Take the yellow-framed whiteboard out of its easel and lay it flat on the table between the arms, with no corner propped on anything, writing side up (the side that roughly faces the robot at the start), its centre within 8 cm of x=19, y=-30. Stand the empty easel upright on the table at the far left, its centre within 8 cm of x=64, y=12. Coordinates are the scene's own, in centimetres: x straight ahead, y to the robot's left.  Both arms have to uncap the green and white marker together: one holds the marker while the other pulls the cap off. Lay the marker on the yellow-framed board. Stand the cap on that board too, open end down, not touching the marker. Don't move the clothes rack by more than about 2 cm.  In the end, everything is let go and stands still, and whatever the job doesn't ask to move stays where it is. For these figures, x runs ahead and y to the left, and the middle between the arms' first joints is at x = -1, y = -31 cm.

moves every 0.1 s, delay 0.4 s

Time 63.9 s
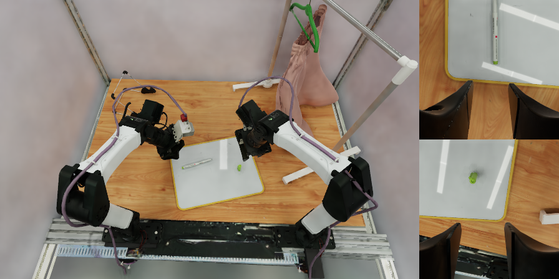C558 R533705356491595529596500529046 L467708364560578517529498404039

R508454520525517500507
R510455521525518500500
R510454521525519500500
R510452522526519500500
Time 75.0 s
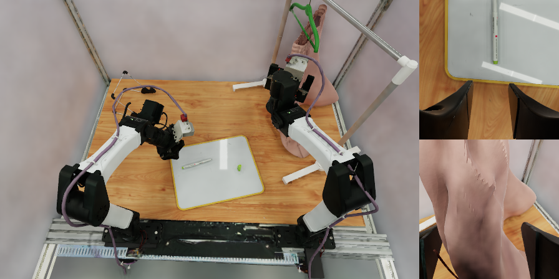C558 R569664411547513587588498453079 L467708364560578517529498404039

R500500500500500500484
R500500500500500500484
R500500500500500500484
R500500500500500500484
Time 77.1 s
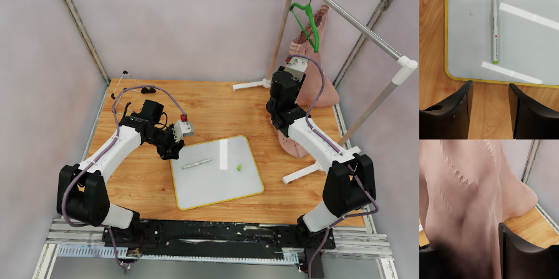C558 R569664411547512587588498453031 L467708364560578517529498404039

R501496486500494500490
R502497487500494500490
R502498488500494500490
R503499489500495500490
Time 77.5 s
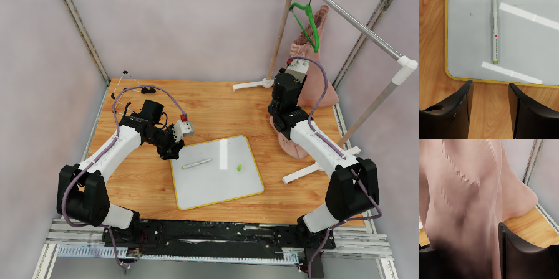C558 R569664407543512589590498457031 L467708364560578517529498404039

R502499492499496500490
R502501493499496500490
R502503493499496500490
R502504493500496500490
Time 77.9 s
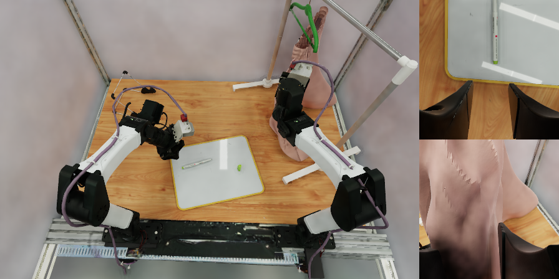C558 R569663404539512591592498461030 L467708364560578517529498404039

R502506494
R502505497
R502505500
R502505501
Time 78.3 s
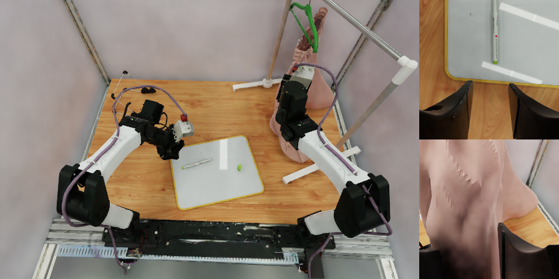C558 R569663401536512593593498464030 L467708364560578517529498404039

R502505501
R503505501
R503505501
R503505501
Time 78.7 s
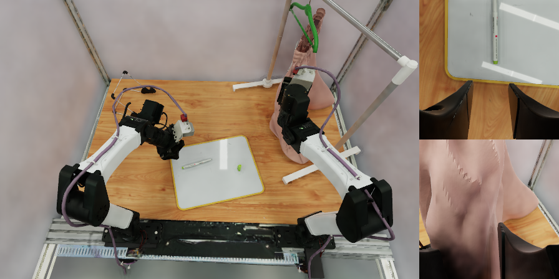C558 R569663401534512593594498466030 L467708364560578517529498404039

R502504501
R502505500
R501505500
R501505500
R501505500
R501504500
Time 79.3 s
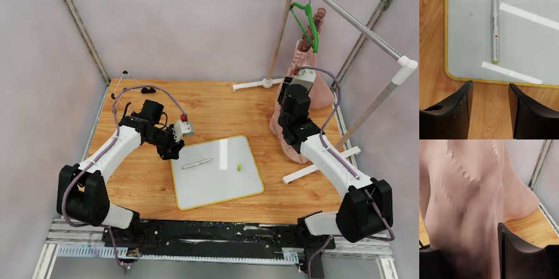C558 R570663401533511594594498467030 L467708364560578517529498404039

R501504500
R500504500
R500504500
R500504500
R500504500
R500504500
R500504500
R500504500
R500504500
R500504500
R500504500
R500503500
R500502500
R500500500500500500490
R500500500500500500540
R500500500500500500540
R500497500500500498540
R500486500503499496522
R499481500505498496517
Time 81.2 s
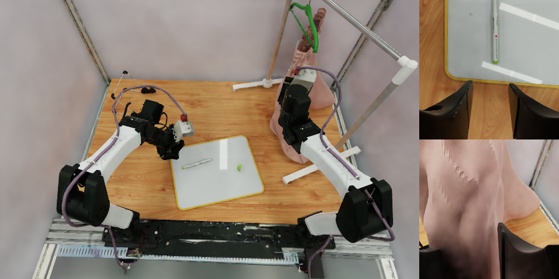C558 R570666401534514593594501466051 L467708364560578517529498404039

R499481501505498496508
R499481501505499497500
R499483500505499498500
R499485500504499499500
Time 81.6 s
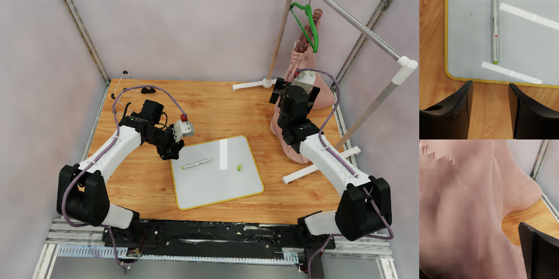C558 R570668401534516593594500465087 L467708364560578517529498404039

R496486491504499500500
R493489483
R490492473
R488498465
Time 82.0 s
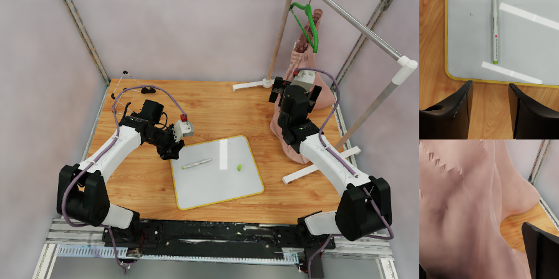C558 R570665401534513593594498466087 L467708364560578517529498404039

R490505464496500499500
R494508466493500498500
R501501476491498498491
R506494484490496497491
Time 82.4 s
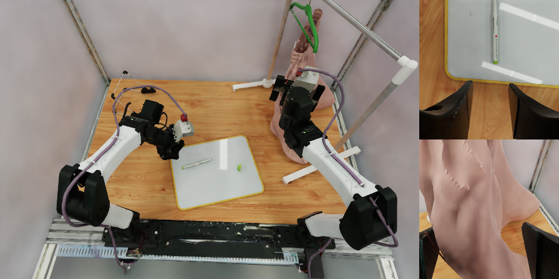C558 R567657395532506594595503467087 L467708364560578517529498404039

R511478496490492497483
R514463505491488498488
R515459511491485498482
R511464516489482497489
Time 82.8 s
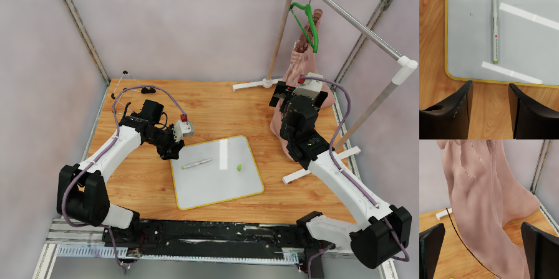C558 R566652385531506595595502469079 L467708364560578517529498404039

R503482525487480496486
R499495533485479496492
R496510535485481497490
R493515533486483498495
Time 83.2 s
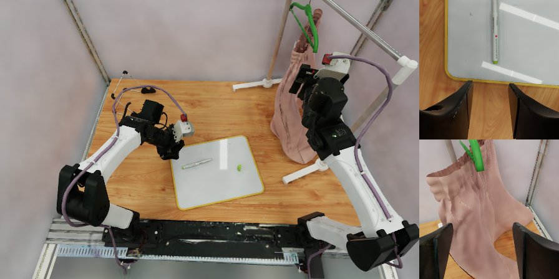C558 R576626387524502597597504476057 L467708364560578517529498404039

R492518527488485500500
R492515522491488500500
R495513518493491501500
R495512516494492501500
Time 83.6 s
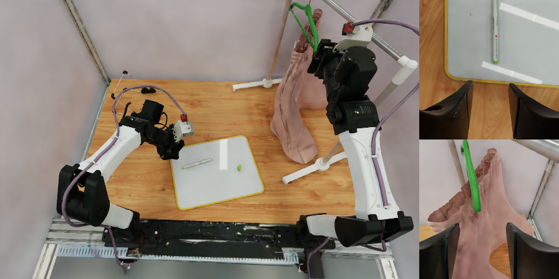C558 R579621396513507599599500487047 L467708364560578517529498404039

R497511515494494501500
R498512514494495501500
R498512514494495501500
R499513513494495501500
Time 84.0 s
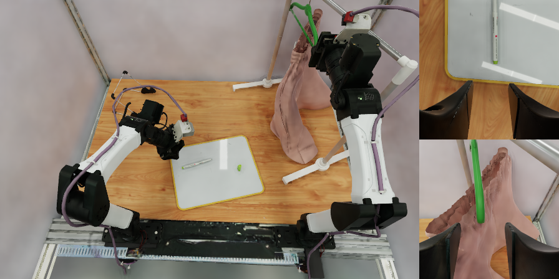C558 R579621400506510599600499494047 L467708364560578517529498404039

R499513513494496501500
R498515510494496501500
R497516507494497501500
R497516506494497501500
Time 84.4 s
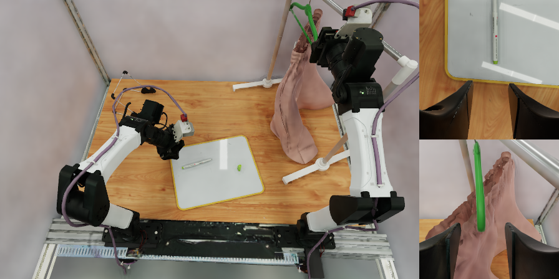C558 R580619404503510599600499497047 L467708364560578517529498404039

R498515505494498501500
R498515505494498502500
R499514505495499502500
R499511504496499502500
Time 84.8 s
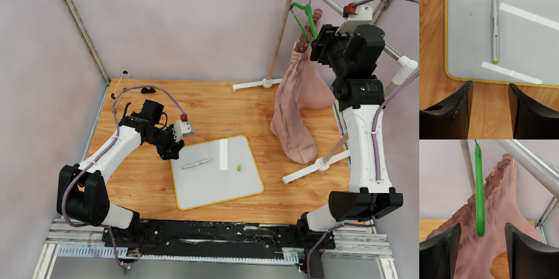C558 R579620404502510599600499498047 L467708364560578517529498404039

R499505501
hold
R499498499
R500497500
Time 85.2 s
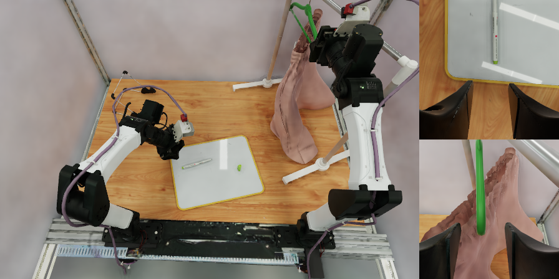C558 R579623406501515599600499499047 L467708364560578517529498404039

R500497500
R500497500
R500497500
R500497500
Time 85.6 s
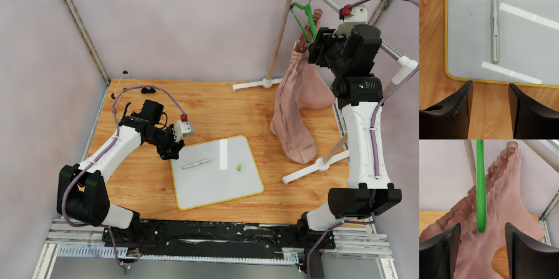C558 R579624406500516599600500500047 L467708364560578517529498404039

R501497500
R501497500
R500497500
R500498500
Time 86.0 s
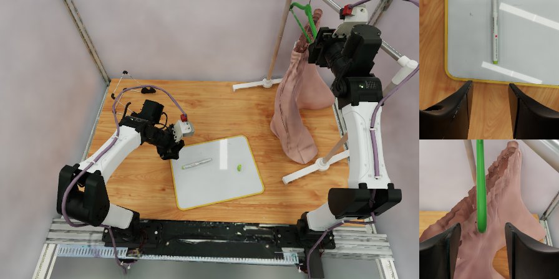C558 R579624406500516599600500500047 L467708364560578517529498404039

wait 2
R500499505
R499500511
R498501518501499499494
R498505524500499499494
R497508527499498499493
R497508526
R497505518
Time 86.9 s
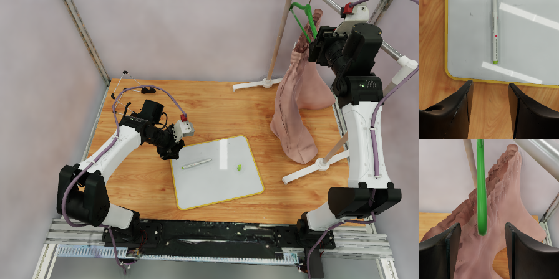C558 R579622407500514599600500500045 L467708364560578517529498404039

R497503515
R497501512
R496499513501498499500
R496502512
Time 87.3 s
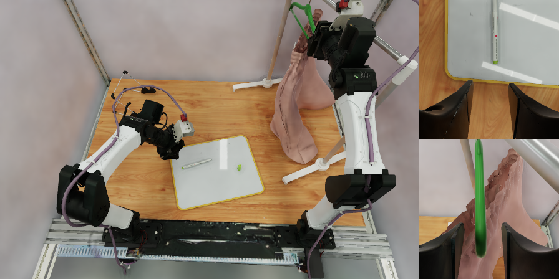C558 R579625415500516599600500500039 L467708364560578517529498404039

R496505512
R496505511
R496504511500497499500
R496503510
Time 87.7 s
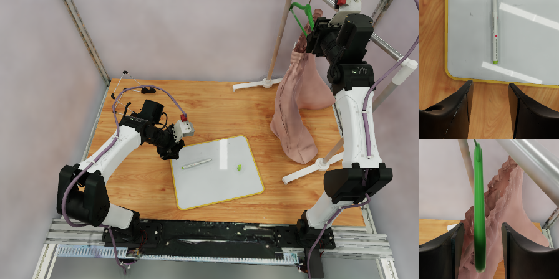C558 R579625419500515599600500500039 L467708364560578517529498404039

R496503508
R498503506
R499504504
R499504503
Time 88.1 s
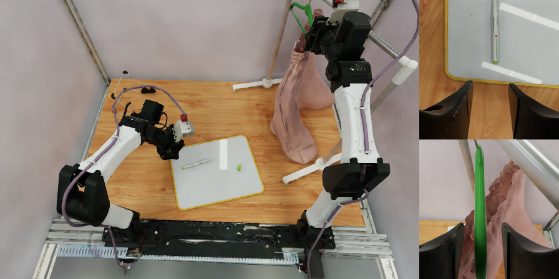C558 R578625421498515599600501502038 L467708364560578517529498404039

R499504503499500499462
R500504503499500499462
R500504503499500499476
R498505502499499499489
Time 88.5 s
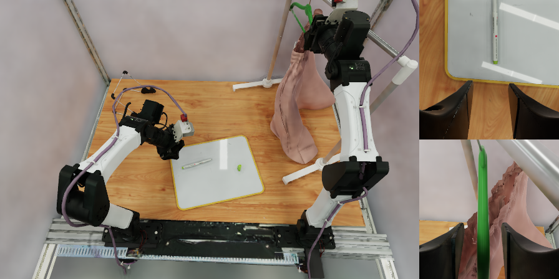C558 R578625422497514599600501503032 L467708364560578517529498404039

R498504501499499499489
R499504500499499499489
R499504500
R499504500
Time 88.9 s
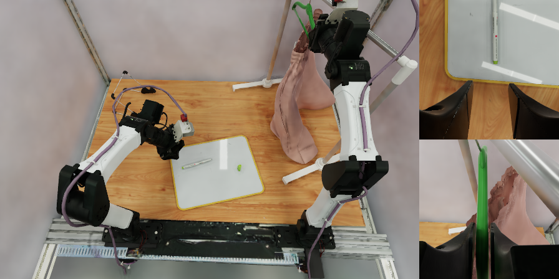C558 R578625422498514599600501502012 L467708364560578517529498404039

R499504500
R499504500
R499504500
R499504500
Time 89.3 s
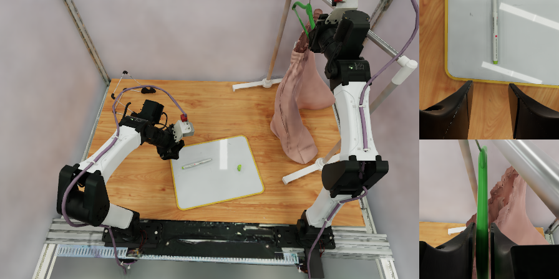C558 R578625422498514599600500502012 L467708364560578517529498404039

R499504500
R499503500
R499503499
R499503499
R499503499
R499503499
R499503499
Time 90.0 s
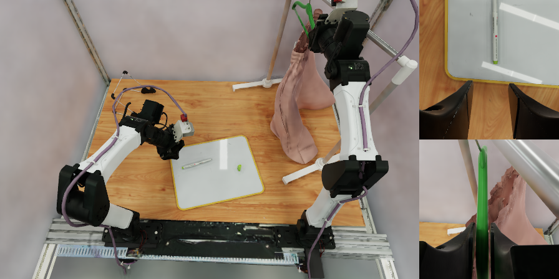C558 R578625423498513599600500502012 L467708364560578517529498404039

R499503499
R499503499
R499503499
R499503499
R499503499
R499503499
R500503499
R500503499
R500503499
R499503499
R500503499
R500502499
R500502499
R500502499
R499501499499504502490
R498499499499507505490
R497498499500511507490
R495497498500515509490
R495497498501517509490
R496496498501517509490
R496496498501517508490
R497496498501517508490
R497496498502518507490
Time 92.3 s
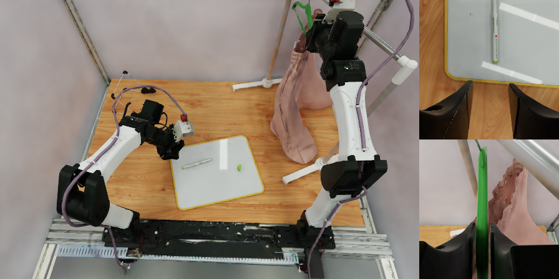C558 R575625423506514599600506493012 L467708364560578517529498404039

R496496500502518506490
R499496502502515505490
R499496503502515504490
R499496503503516503490
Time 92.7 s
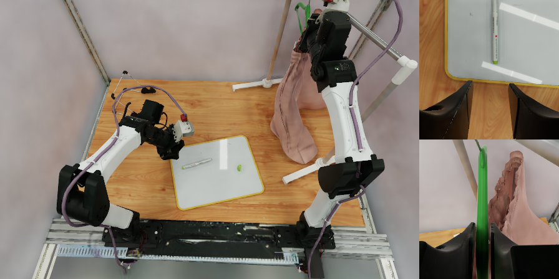C558 R572625421517515598598511482012 L467708364560578517529498404039

R499496503503515503490
R499496502503516502490
R500496501503516502490
R501496501502513502490
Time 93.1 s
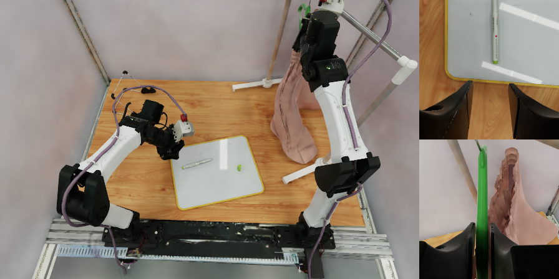C558 R570625421524515596596512474012 L467708364560578517529498404039

R503496501503510502490
R504496501503507502490
R504496501503506502490
R504496501503506502490
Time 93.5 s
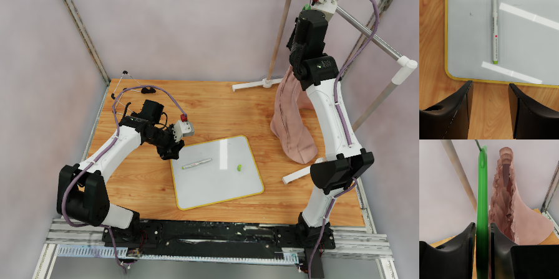C558 R569625421534515593593512464012 L467708364560578517529498404039

R504496501503506502490
R504496501503506502490
R504496502503505502490
R505496502502504502490
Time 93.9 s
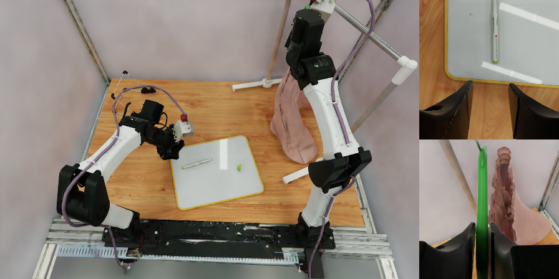C558 R568625421535515592592512463012 L467708364560578517529498404039

R505496501502503501490
R503496500
R502496499
R502496499
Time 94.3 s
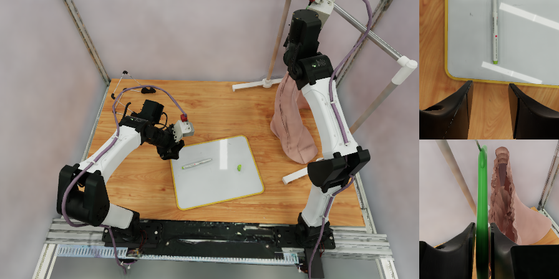C558 R568625421538514591591513460012 L467708364560578517529498404039

R502496499
R502496499
R501496499
R501496499
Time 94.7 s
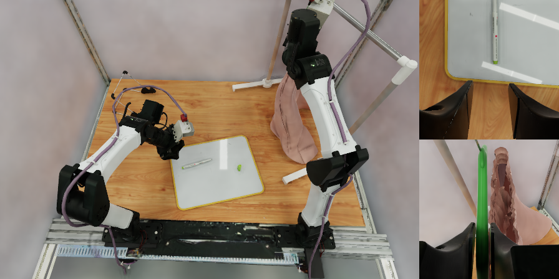C558 R568625422539514591590513459012 L467708364560578517529498404039

R501496499
R501496499
R501496499
R501496499
R501496499
R501497500
R500497500
R500497500
R500497498502500503490
R500497495503500505490
R501497492504501507490
R501497489504501509490
R502497487504501509490
R502498487503501508490
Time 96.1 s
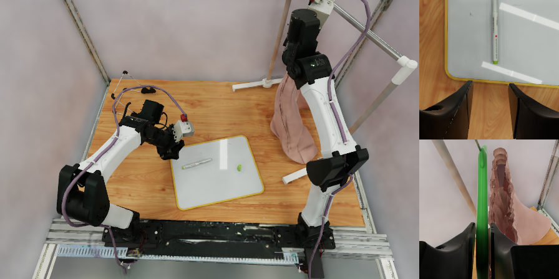C558 R568625422539514591590514459012 L467708364560578517529498404039

R502500488503501506490
R502501490503501505490
R501503493502501504490
R501504495501501503490
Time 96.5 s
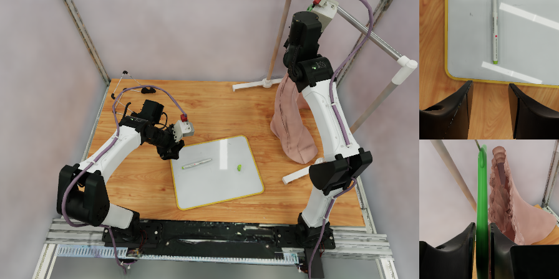C558 R569625419539514591589521459012 L467708364560578517529498404039

R500506496
R500507496
R500507496
R500506497
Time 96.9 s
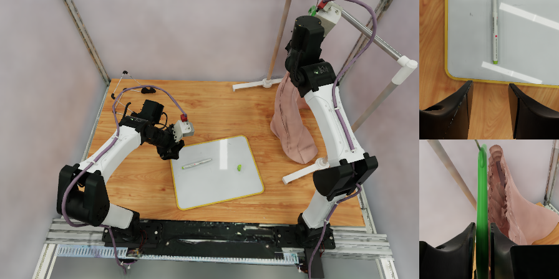C558 R569625417540512591588524459012 L467708364560578517529498404039

R500506498
R500506498
R500506498
R500506498
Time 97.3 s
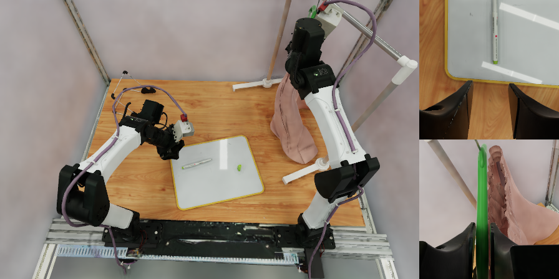C558 R569625417540511591587526459012 L467708364560578517529498404039

R500506498
R500506499
R500506499
R500506500
R500506500
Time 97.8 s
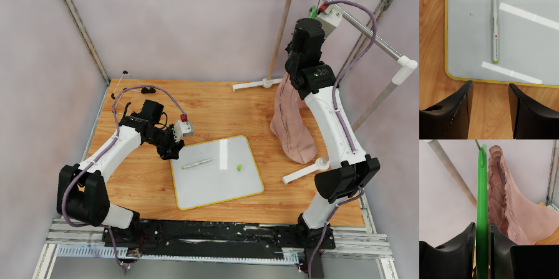C558 R569625416540511591587527459012 L467708364560578517529498404039

R500506500
R500506500
R500505500
R500505500
R500505500
R500505500
R500505500
R500504500
R500503501
R500503501
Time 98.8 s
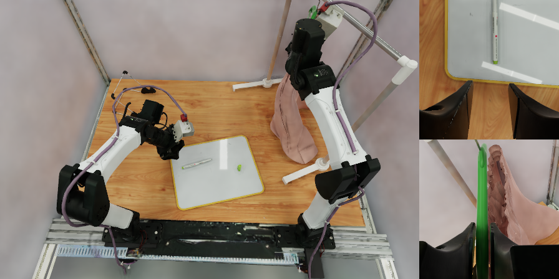C558 R569626416540512591587527459012 L467708364560578517529498404039

R500503501
R500503501
R500503501
R500502501
R500500501
R500498500
R500498500500500500533
R500498500500500500533
R498496502502499501529
R496486504506498502500
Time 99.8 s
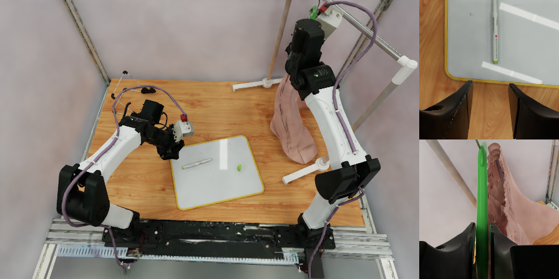C558 R569626416540512591587526458012 L467708364560578517529498404039

R495480505509498503500
R495477505510498504500
R495476506511498504500
R492475497510498504500
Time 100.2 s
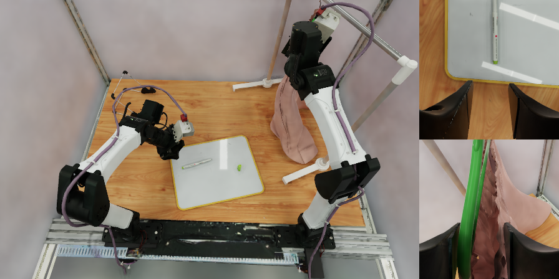C558 R570632414542520589587520454043 L467708364560578517529498404039

R489475488510498503500
R485477476508498503500
R484477464507499502500
R484475455507500502500
